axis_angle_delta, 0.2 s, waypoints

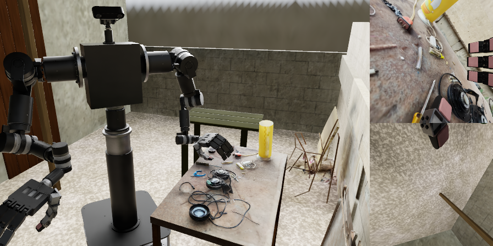R 625 -490 145, 77 13 -62, 14 -99 -4, 117, tips -37 84 167, 68 210 227, 66 239 203, 65 257 170. L 281 580 66, 73 -48 -49, -65 -72 -26, 88, tips -25 -96 161, 2 -187 192, -4 -211 167, -4 -229 137. Base. Camera 1668 -321 906, -85 41 -34, 44 90 0

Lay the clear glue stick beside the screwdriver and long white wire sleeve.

right position: 0.0 0.0 0.0; thumb: 0.0 0.0 0.0; index: 0.0 0.0 0.0; middle: -0.1 0.0 0.0; ring: -0.1 0.0 0.0
left position: 1.0 1.5 0.0; rotation: 0.07 0.07 1.00 8.5; thumb: 0.2 -0.1 -0.1; middle: -0.1 0.0 0.0; ring: 0.0 0.0 0.0
